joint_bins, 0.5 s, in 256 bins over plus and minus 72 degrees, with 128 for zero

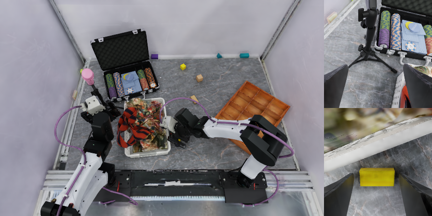R joints 51 96 48 -11 -13 -21, 200 -14 19, 13 53 -84, 97 -25 -1, 69. L joints -12 38 19 5 -32 -18, 283 329 183, 91 35 -21, 39 -90 18, 84. Camera -155 38 960, 49 3 -87, 1 -100 -2

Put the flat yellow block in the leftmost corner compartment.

128 128 128 128 128 128 116 128 128 128 128 128 128 255
